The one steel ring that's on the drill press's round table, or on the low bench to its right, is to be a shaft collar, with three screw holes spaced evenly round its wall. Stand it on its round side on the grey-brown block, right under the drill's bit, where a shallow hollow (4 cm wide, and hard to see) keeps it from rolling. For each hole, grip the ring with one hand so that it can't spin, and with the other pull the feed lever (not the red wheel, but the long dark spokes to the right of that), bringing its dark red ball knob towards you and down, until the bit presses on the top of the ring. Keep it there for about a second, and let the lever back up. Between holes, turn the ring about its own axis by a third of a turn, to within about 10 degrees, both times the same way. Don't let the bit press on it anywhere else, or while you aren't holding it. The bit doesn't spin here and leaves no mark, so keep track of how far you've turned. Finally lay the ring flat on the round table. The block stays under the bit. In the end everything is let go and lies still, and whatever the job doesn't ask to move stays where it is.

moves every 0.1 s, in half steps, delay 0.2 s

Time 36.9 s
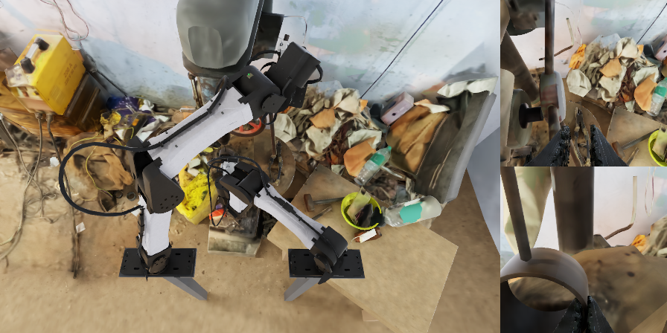C559 R483741405507504600600503493006 L526625388520557580597501475016

hold
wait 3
R498498500 L498520482
R500496500 L497542464
R500496498 L494556450
R500496498 L495568440
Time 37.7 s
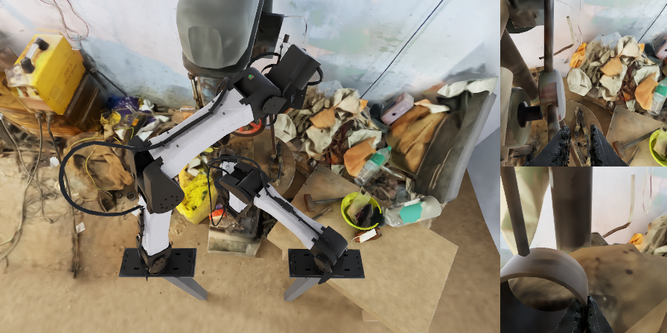C559 R483742405509505599600502491006 L526627388519557580597501476016

R500494500 L495576440494504504500
R502494500 L495590446493504507500
R502494500 L496596452493504507500
R502494500 L496604456493504507500
R502494500 L497608466493504509500
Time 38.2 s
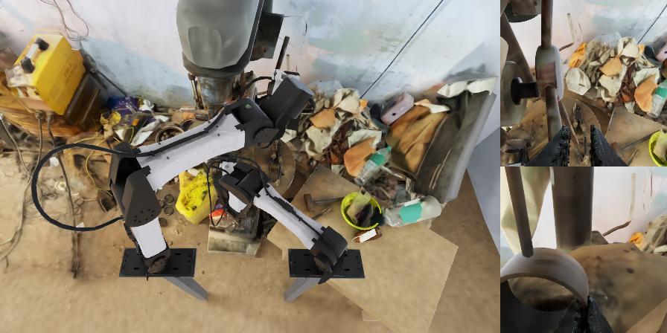C559 R483742405509506599600500491006 L524638381520554582597498477016

R500494502 L498608474495502506500
R500494502 L498602478495502506500
R500494502 L499598486496502504500
R500494502 L499592494497502506500
R500494502 L500588498497502506500
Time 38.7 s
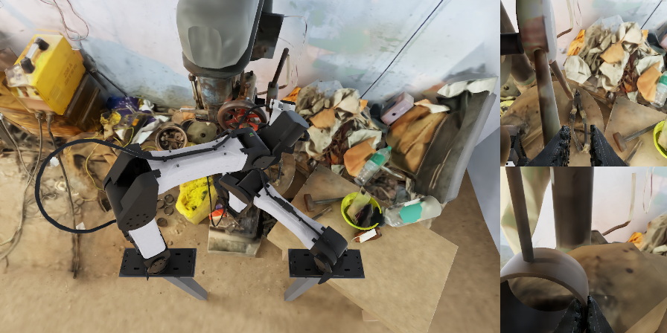C559 R483742404509507599600500491006 L524656376520555581597499477016

R500494502 L500574496495504508500
R500494502 L504568496495506508500
R500494502 L504570498493506509500
R500494502 L504574500491506511500
R500494502 L504574500491506511500
